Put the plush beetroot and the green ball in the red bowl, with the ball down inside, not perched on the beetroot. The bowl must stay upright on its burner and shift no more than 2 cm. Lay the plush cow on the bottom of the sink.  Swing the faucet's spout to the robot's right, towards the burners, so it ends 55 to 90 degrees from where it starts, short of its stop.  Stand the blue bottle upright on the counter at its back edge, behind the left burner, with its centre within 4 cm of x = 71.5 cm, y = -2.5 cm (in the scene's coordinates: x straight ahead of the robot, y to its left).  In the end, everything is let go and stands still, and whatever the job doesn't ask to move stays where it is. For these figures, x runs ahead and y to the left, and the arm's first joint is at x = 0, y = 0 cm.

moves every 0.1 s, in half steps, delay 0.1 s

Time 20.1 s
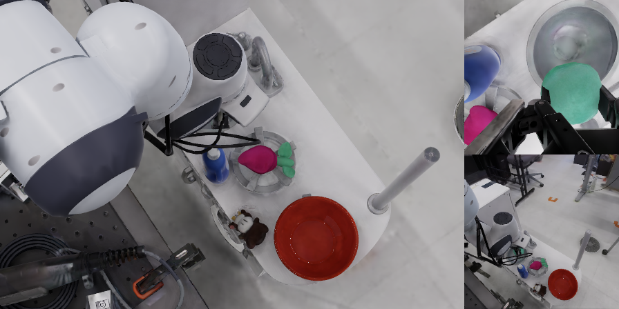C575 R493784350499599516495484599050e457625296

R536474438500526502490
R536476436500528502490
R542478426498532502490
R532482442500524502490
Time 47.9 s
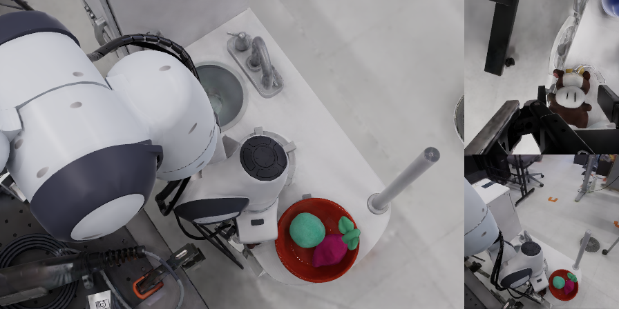C575 R502797294491599490560513579057e460631292

R510542504
R512540504
R512538504
R512538504
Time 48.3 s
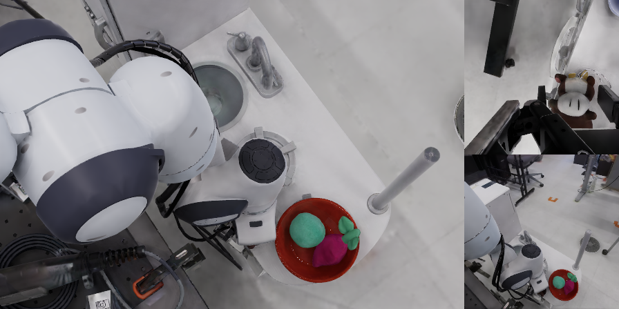C575 R502801294491599490560514579057e460635292

R512532502
R512526502
R512522504
R512518504
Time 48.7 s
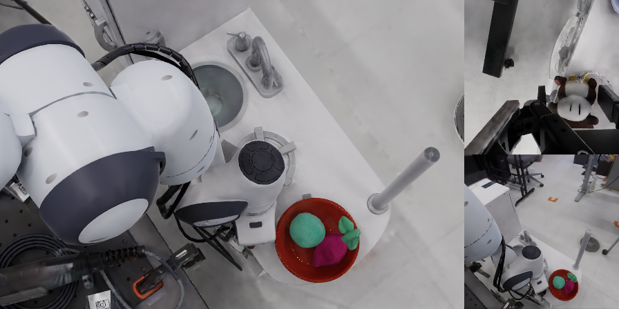C575 R502803294491599489560514579057e460637292

R510518504
R508516502
R504512500
R504508500
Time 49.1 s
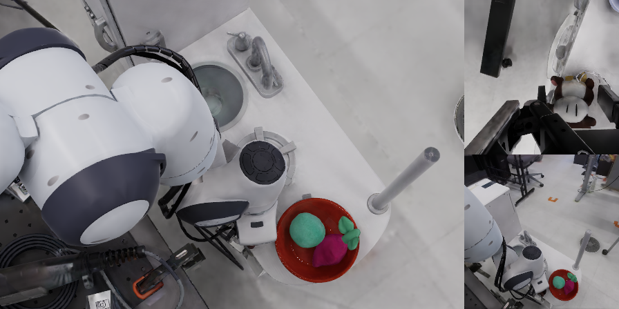C575 R503805294492599490560513579057e460639291

hold
hold
hold
hold
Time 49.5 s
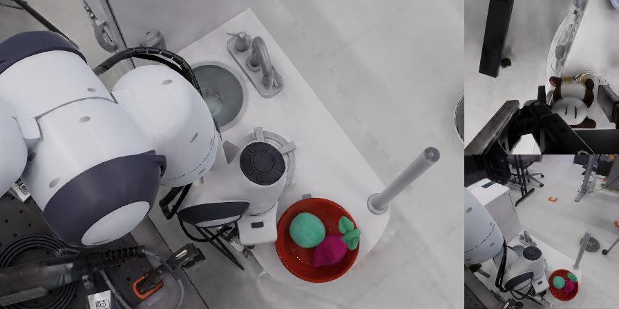C575 R503806294492599490560513579057e460640291

hold
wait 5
R498496500502500500460
R498496500502500500460
R496498500500500502460
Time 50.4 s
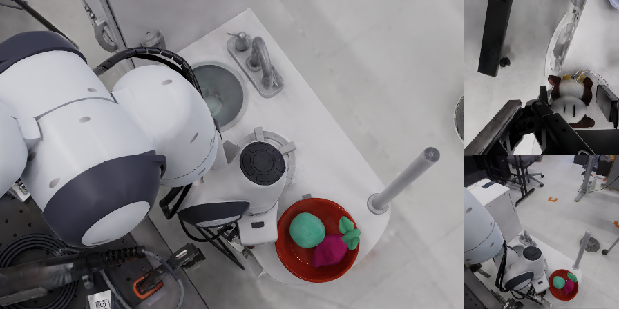C575 R504805294493599490561512579044e460640291

R494498500500500502460
R494498502500500502466
R494498502500500502467
R496498502500500502467
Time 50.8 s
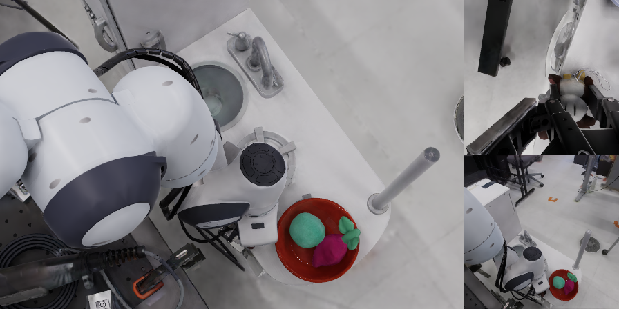C575 R504806294493599490561512578033e460640291

R496496502502500502467
R496496502
R498496502
R500496500
R500496500
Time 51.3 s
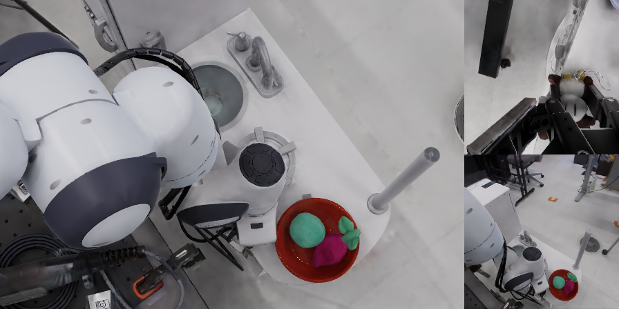C575 R503806294493599490561512578033e460640291

R506458520
R510418540
R508424538
R500440526
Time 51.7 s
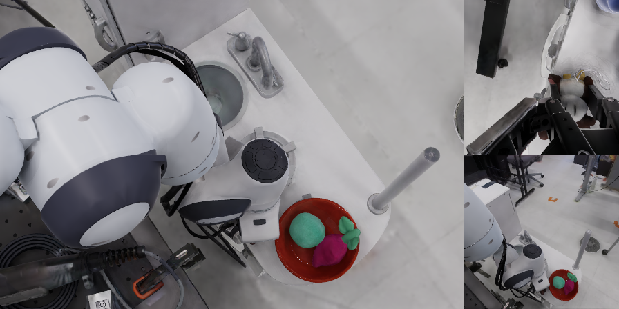C575 R506799298493599492561510578033e460635291

R492468510
R488490498
R488502494
R492504496
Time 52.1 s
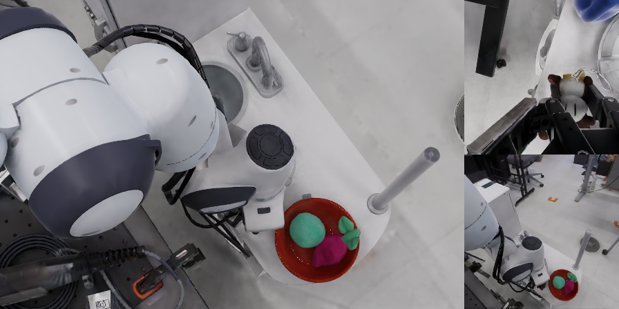C575 R505795300493599492561511579033e459630292

R498502498
hold
R504502498
R506502498
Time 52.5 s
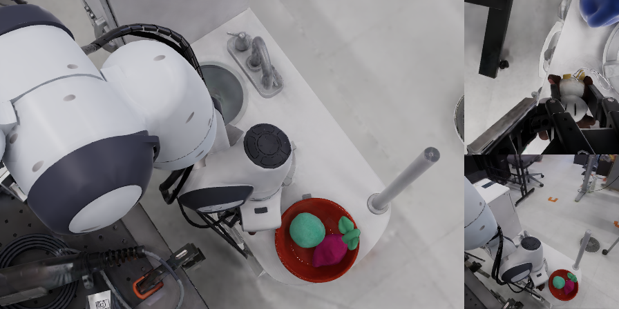C575 R504795300492599491560512579033e459630293

R506502498
R504502500
R504504502
R502504502
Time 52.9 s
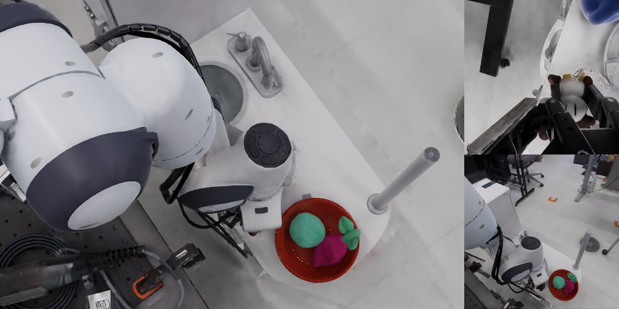C575 R504795299492599490560512579033e459630294

R502504502
R502504502
R508468530506500500490
R512434556508500500490
R510428582510500500490
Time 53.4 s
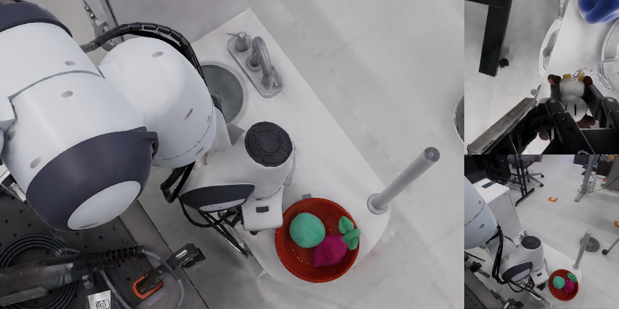C575 R505794301493599491561512579032e458629294

R502430596512500502490
R494442598510500502490
R488466596510500502490
R488484594510502502490
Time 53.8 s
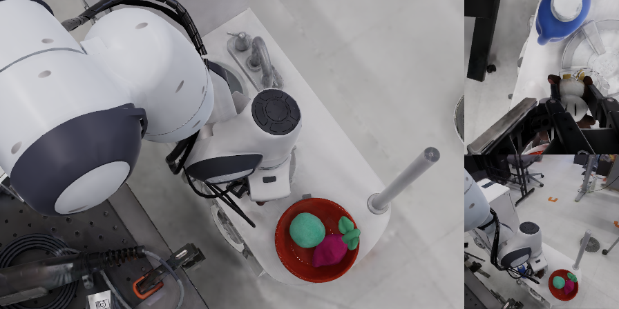C575 R507785316493600496560507579032e456624297

R490496594510502502490
R488504594510502502490
R486510596510502500490
R482518596510502500490
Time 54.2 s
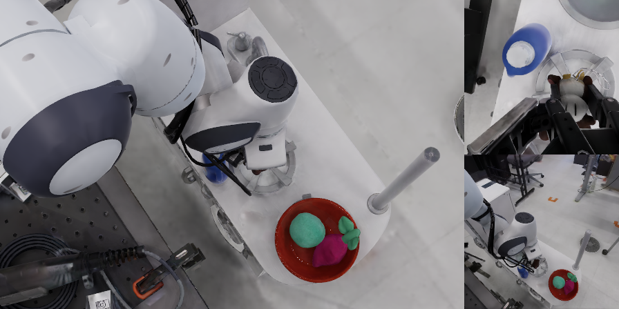C575 R505783331492600500560504580032e453624300

R472522594510502500490
R466524592510500500490
R462522588510500500490
R456524584510502500490
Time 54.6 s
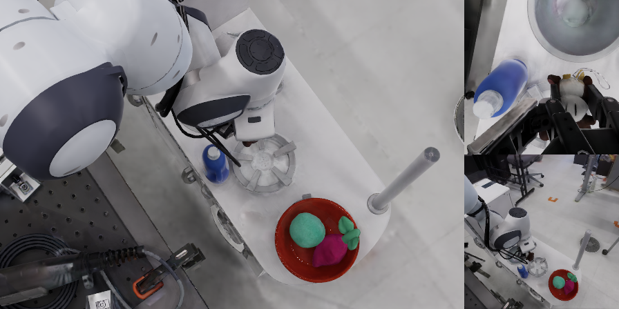C575 R500784343492600504560502580032e450626304

R454526580510502500490
R452526578510502498490
R456544570510502496490
R462560564512502496490
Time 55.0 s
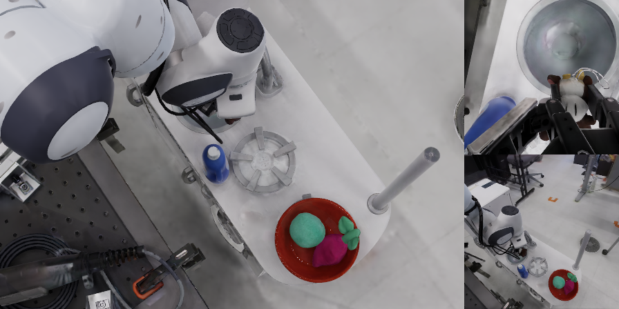C575 R490787356490599507560500580032e447630307

R468574558512504496490
R482590546512504494490
R494600536512504494490
R502602530514504494490
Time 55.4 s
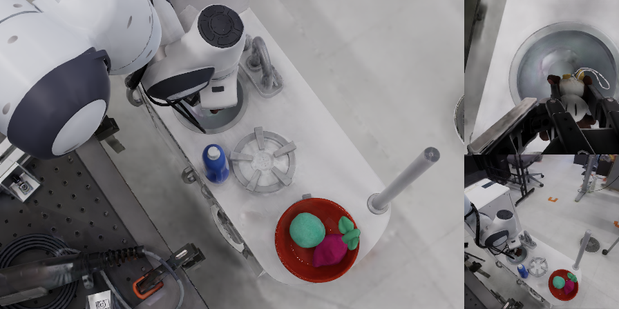C575 R484797362489599510560498580032e444639309

R508580526512504494490
R512572522512504494490
R516560518510504494490
R518552516510502494490
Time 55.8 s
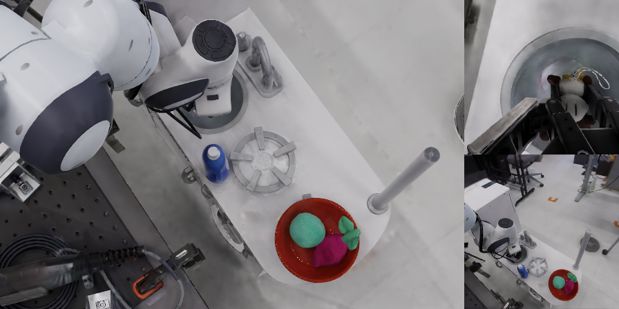C575 R483807363490599512560497580032e443650308

R518548514508502496490
R516542512508502496490
R514536512508502496490
R510532510506502498490
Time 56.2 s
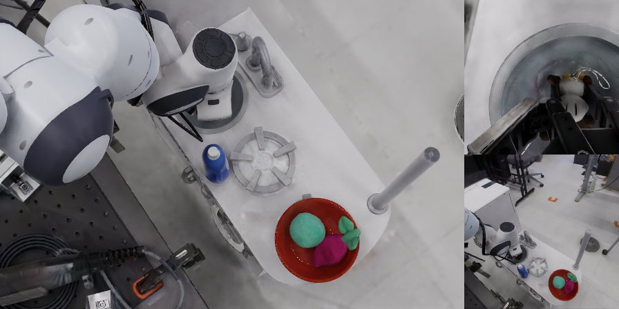C575 R483813364491599514561495579032e441657307

R510528508506502498490
R508528508
R506526506
R506520506
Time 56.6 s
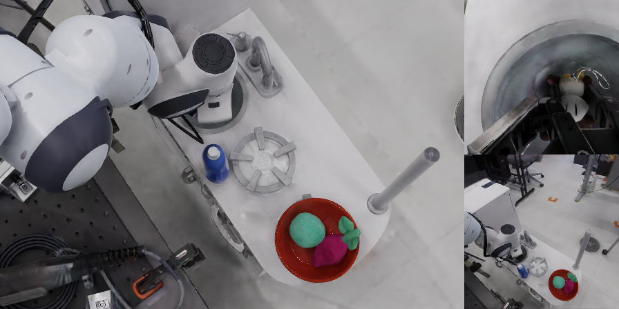C575 R484816364492599515561493579032e440661306

R506514506
R506510506
R506506504
R504506504
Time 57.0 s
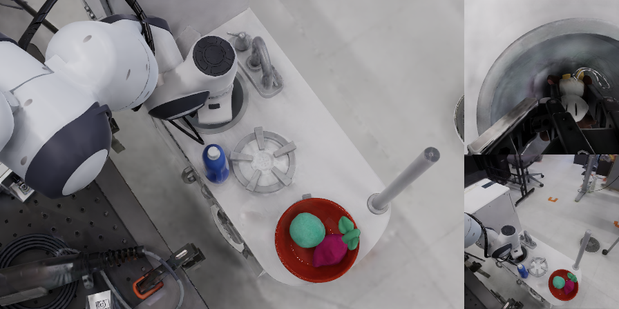C575 R484818365492599515561493579032e440664305

R504506502
R502504500
R504502498
hold
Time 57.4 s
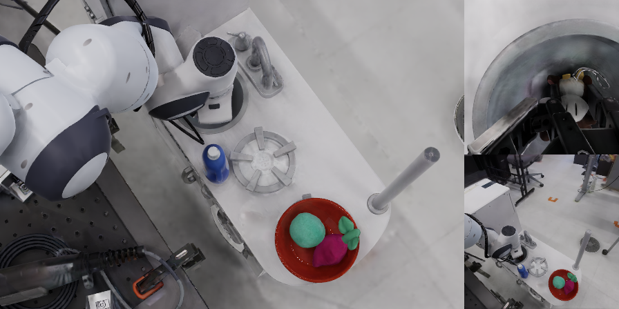C575 R484818365492598516561492579032e440665304

hold
hold
hold
hold
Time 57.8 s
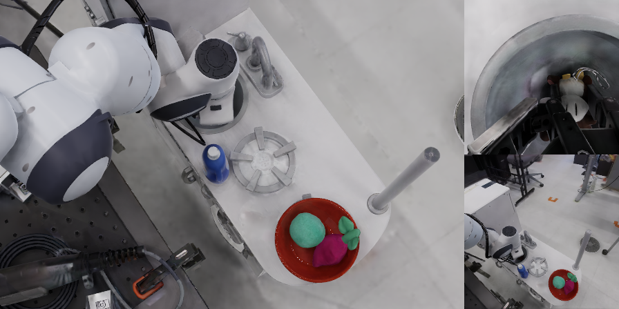C575 R485818365492598517561492578032e440665304

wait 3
R498500500500500500526
R498500500500500500526
R498500500500500500526
R500500500500500500518
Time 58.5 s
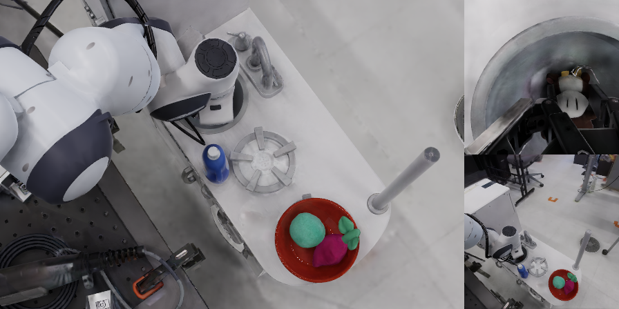C575 R485818365492598517561492578044e440665304

R500500498500500500509
hold
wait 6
R504452490500502500500
R508404482500506502500
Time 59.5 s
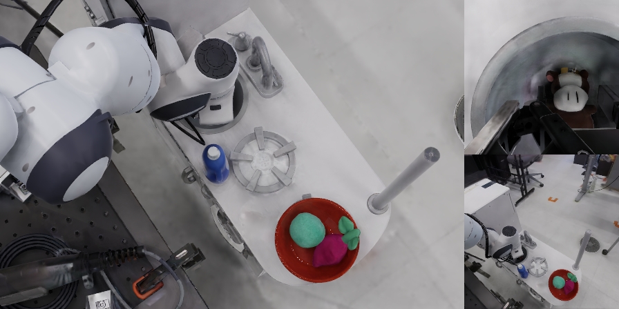C575 R485818365492598517562491578057e441662304

R508358476502516506500
R506324470502524510500
R496354470502520510500
R488352456500522512500
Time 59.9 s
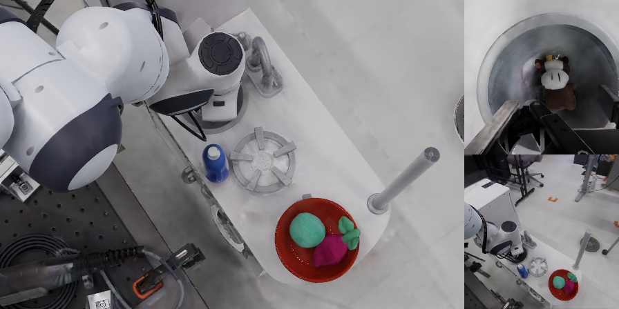C575 R489804365493598520568490573057e446650305

R484352442500526512500
R486350418502530512500
R492344400502534512500
R490380414502524510500
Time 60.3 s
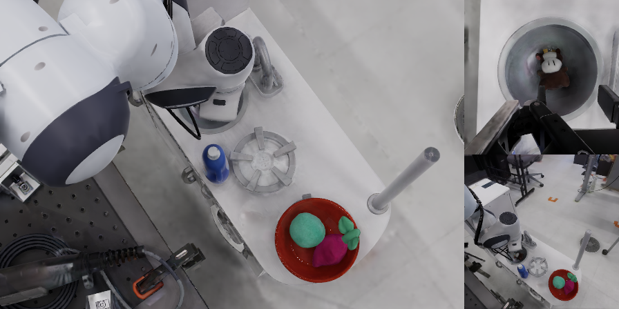C575 R490787359492597522578493562057e452630302

R488406410500520508500
R486428410500518506500
R488440406502518506500
R490452424502514504500
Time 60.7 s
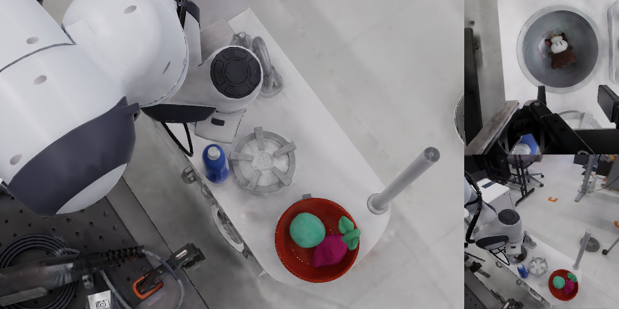C575 R491774345490597524586496551057e457615293

R496458420502516504500
R500464416502516504500
R500468414504518504500
R500470422504516504500
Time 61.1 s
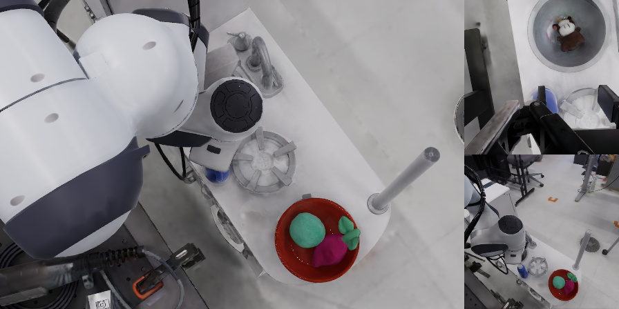C575 R491771335490596526590498544057e460610285

R500480434504514502500
R498488446502510502500
R496496458502508500500
R496498466500506500500
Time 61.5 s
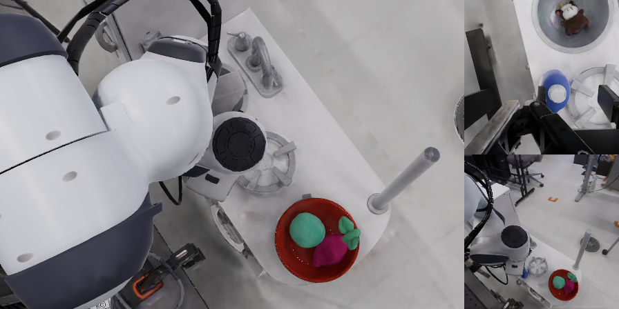C575 R491770325489595528593500536057e464608276

R498500474502506500500
R500500476
R502502478502506498500
R502504478
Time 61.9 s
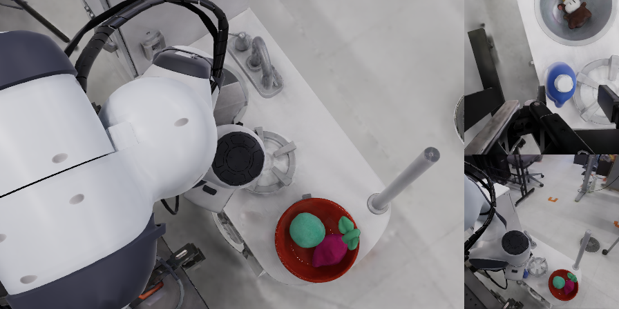C575 R491770322489595528594501534057e465608273

R502508478500506500500
R502508482
R502508488
R502506492
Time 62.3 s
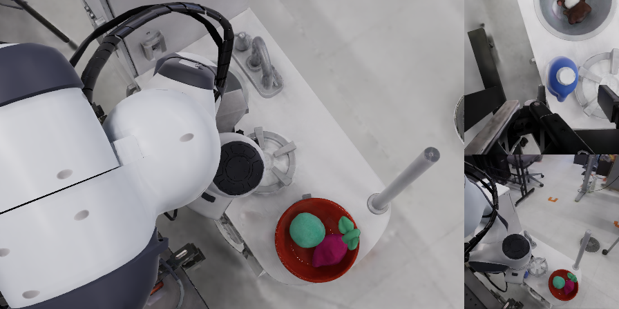C575 R491771319489595529595501532057e466609271

R502504492
R502504494
R502504494
R504504494
R504504496
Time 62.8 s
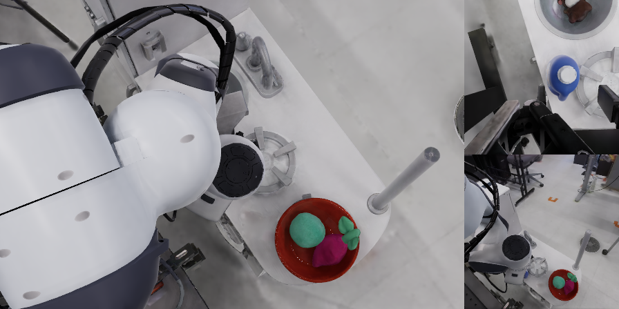C575 R491771319489595529595501531057e466609271

R504502498
hold
hold
hold
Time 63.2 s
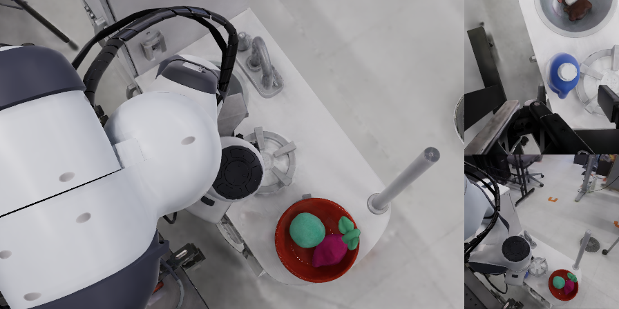C575 R491771318490595529595501531057e466609271

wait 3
R500530510502502498524
R498556518502502500524
R496574522502504500522
R498566516500502500512
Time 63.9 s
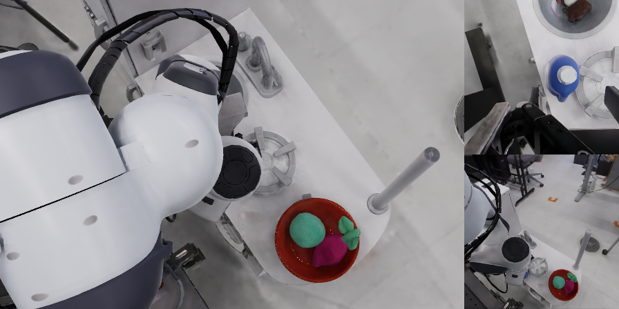C575 R491774320490595529595500531074e467612271

R500562516
R502552516500502498500
R504544518
R504540518
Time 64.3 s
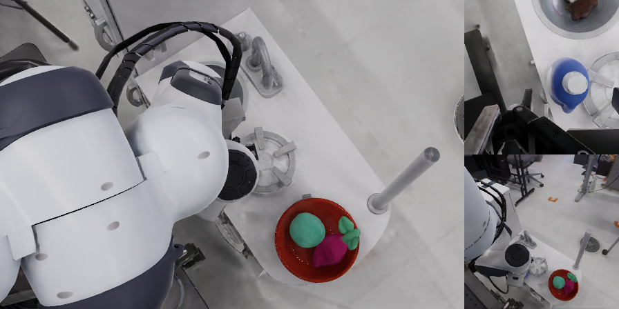C575 R490783321490595530596501529082e468621272

R502534514
R502530512
R502526510498500498500
R502524510
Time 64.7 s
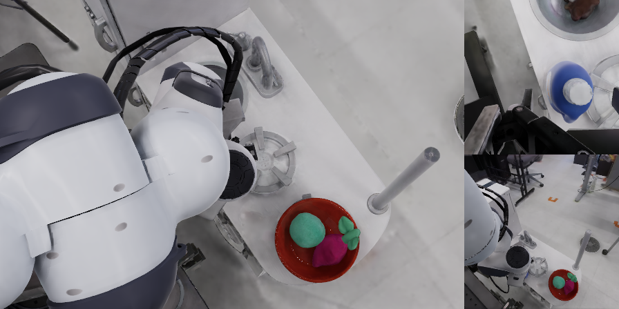C575 R490787323491595530596500528082e469626273

R502524510
R502520510
R502514506
R502510504
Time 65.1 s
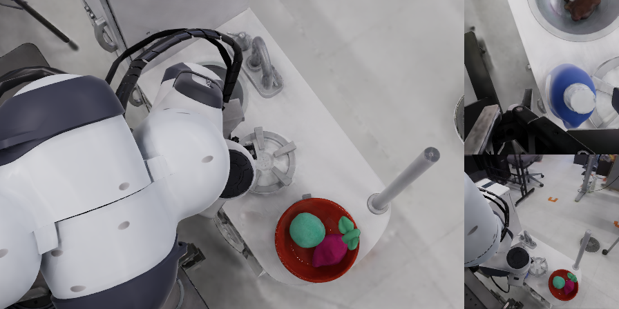C575 R490790324491595530596500528082e469628273

R502506502
R502504502
hold
hold
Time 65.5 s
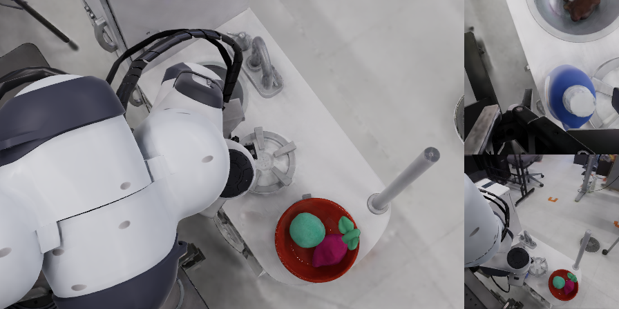C575 R490791324491595531596500528082e468629274

hold
R500502496
R500502496
hold
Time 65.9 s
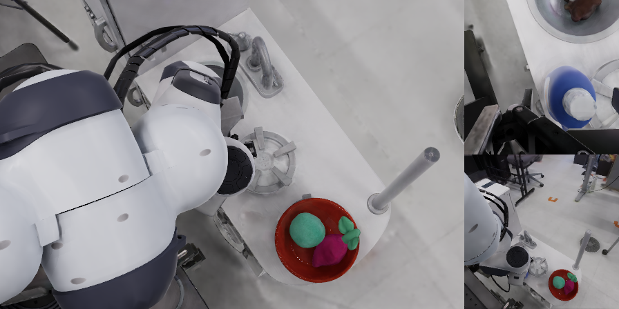C575 R490791324491595530596500529082e468629275

hold
hold
hold
hold
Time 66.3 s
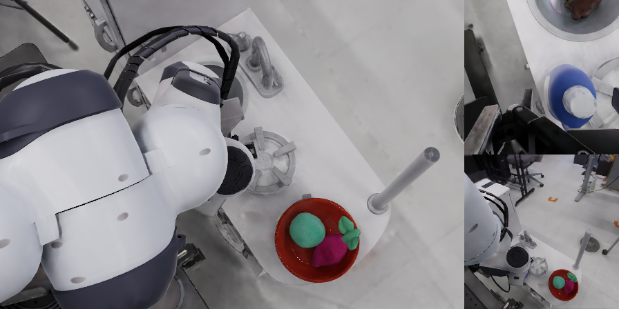C575 R490791324491595529596500529082e468629275

hold
hold
R500498500500500500460
R500500500500500500460
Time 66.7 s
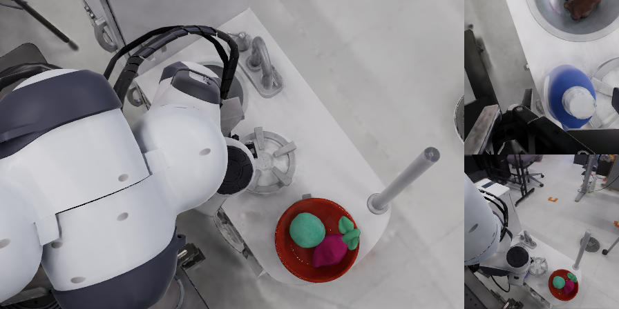C575 R490791324492595529596500528081e468629275

R500500500500500500460
R500500500500500500460
R500500500500500500460
R500500500500500500460
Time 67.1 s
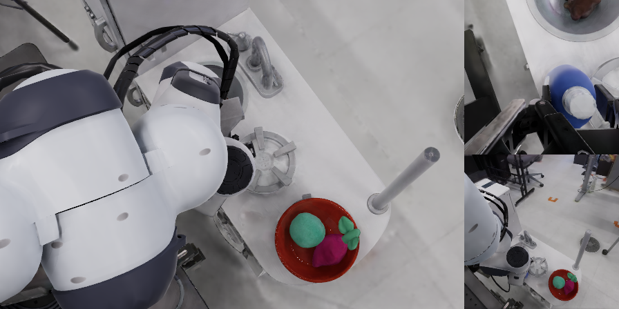C575 R490791324492595529596500528043e468629275

R500500500500500500460
R498500500500500500460
R498500500500500500460
hold
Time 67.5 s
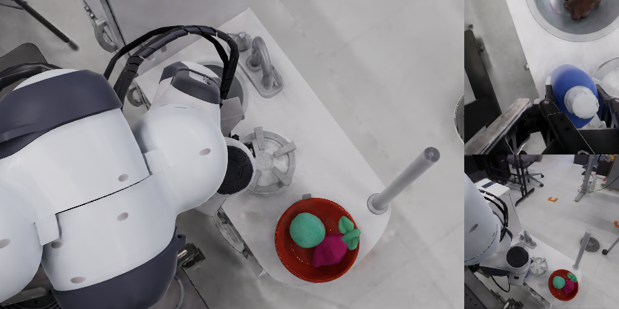C575 R490791324492595529596500528042e468629275

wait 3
R512456504
R524412508
R522414508
R512426502
R512444500
R512456500
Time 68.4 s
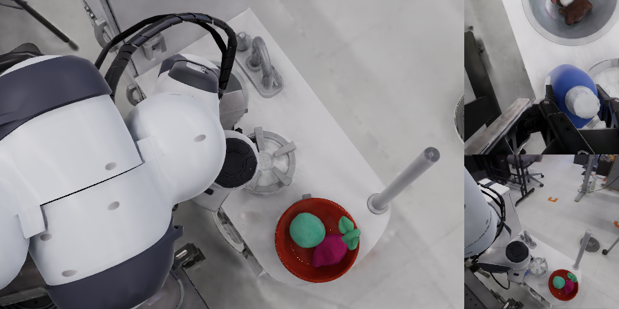C575 R492784325492595529596499529042e467623276

R512466498
R504472496
R494480496
R490488496
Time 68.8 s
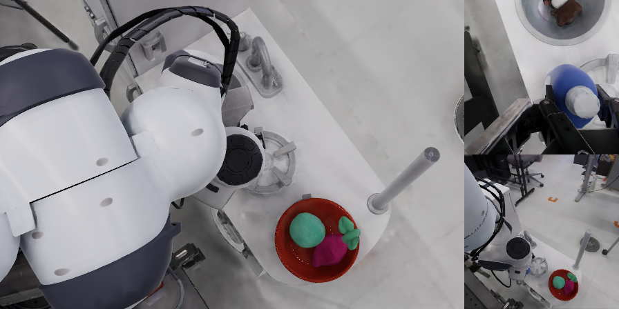C575 R494781325493595529596499528042e467620276

R490494498
R492500500
R496502500
hold
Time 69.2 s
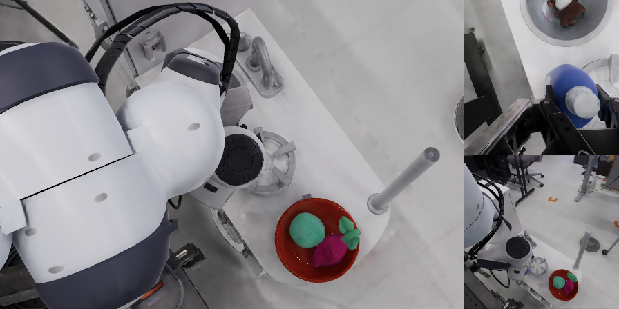C575 R493780325491595529596500528042e466618276

R502502500
R504502502
R504502502
R504502502
R504502502
R504502502
R504502502
R504502502
R532494510
R558486520
R580480528
